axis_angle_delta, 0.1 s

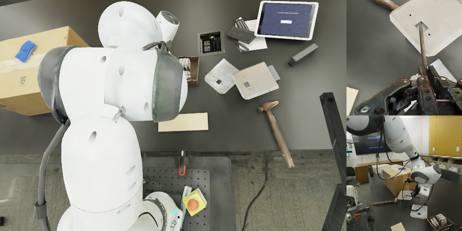R 576 127 178, -18 58 -79, 96 28 -1, 10. Camera 147 -203 954, 28 20 -94, 3 -98 -20

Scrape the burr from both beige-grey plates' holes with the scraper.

position: 0.7 -0.3 -0.6; rotation: 0.39 0.04 0.92 1.0; gripper: 0.0
